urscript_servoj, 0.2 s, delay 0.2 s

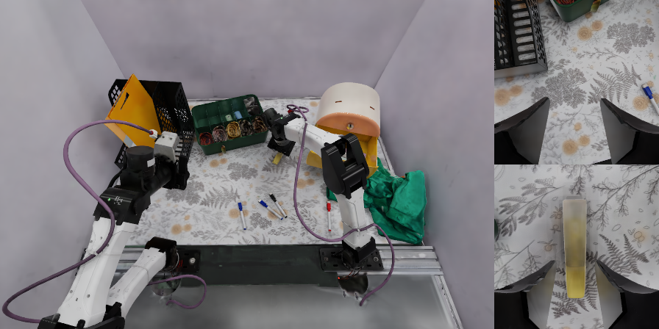R joints 31 127 101 -49 24 58, 428 -103 34, 42 -23 -88, -51 -86 -2, 44. L joints -12 43 53 -46 3 2, 228 250 221, 78 -21 -59, -26 -97 0, 57. Camera -129 24 849, 52 2 -86, 0 -100 -2
servoj([0.5335, 2.2084, 1.7542, -0.8471, 0.4116, 1.0128]) # right
rq_move(131) # right
servoj([-0.2116, 0.7564, 0.9325, -0.8090, 0.0478, 0.0368]) # left
rq_move(92) # left

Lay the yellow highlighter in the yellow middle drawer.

servoj([0.5352, 2.2535, 1.7498, -0.8235, 0.4157, 1.0133]) # right
rq_move(129) # right
rq_move(93) # left
